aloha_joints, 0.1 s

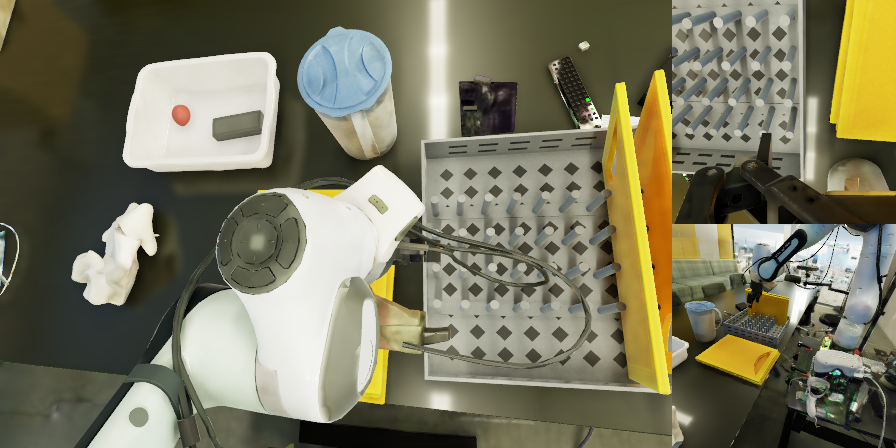R joints -13 7 2 -129 -11 148 -1, 572 -120 305, 18 -13 -97, 2 99 -13, 88. Camera 453 -195 906, 25 24 -94, 6 -97 -24
[-0.229, 0.128, 0.044, -2.260, -0.201, 2.583, -0.020, 1.00]

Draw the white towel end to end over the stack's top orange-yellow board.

[-0.125, 0.125, 0.093, -2.288, -0.259, 2.552, 0.210, 1.00]
